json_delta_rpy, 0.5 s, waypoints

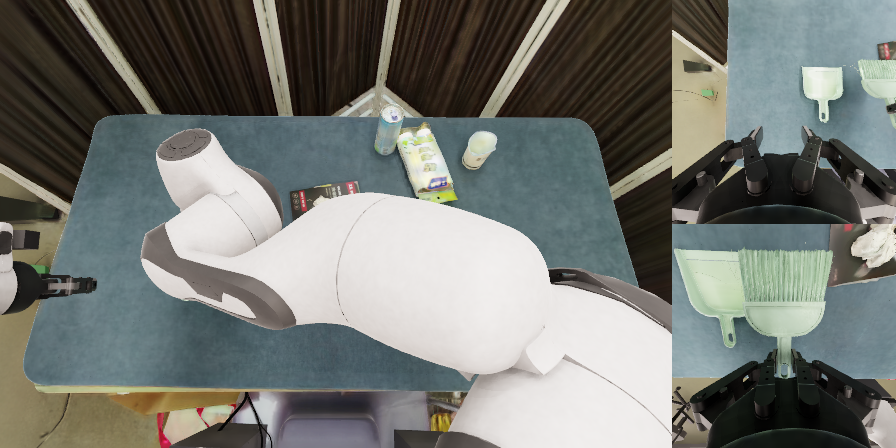R 399 193 136, -25 0 -97, 5 -100 -1, 21. L 344 464 209, 24 1 -97, 5 -100 0, 60. Camera 228 -4 838, 37 1 -93, 4 -100 0

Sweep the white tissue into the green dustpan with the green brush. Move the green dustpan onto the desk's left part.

{"right": {"position": {"x": 0.5, "y": 76.3, "z": -5.8}, "rotation": {"roll": -0.6, "pitch": 1.3, "yaw": 0.0}, "grip": 0.00}, "left": {"position": {"x": -11.3, "y": 52.0, "z": 35.2}, "rotation": {"roll": 0.2, "pitch": -1.5, "yaw": -0.5}}}
